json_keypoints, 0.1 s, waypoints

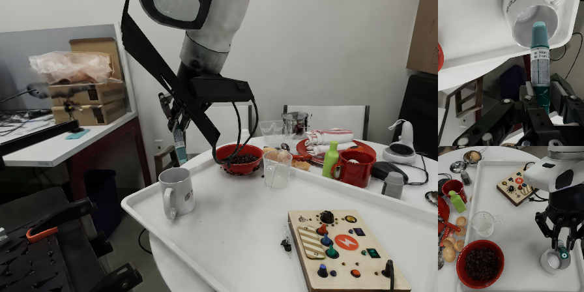R 446 133 222, -13 50 -86, -98 6 18, 21. Camera 161 -367 399, 58 71 -38, 75 -65 -7
{"arm": {"points": [462.4, 73.4, 325.2, 466.8, 132.2, 218.7, 426.2, 134.4, 226.3]}}

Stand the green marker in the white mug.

{"arm": {"points": [442.1, 69.8, 329.3, 434.6, 140.0, 231.7, 414.4, 137.9, 233.9]}}
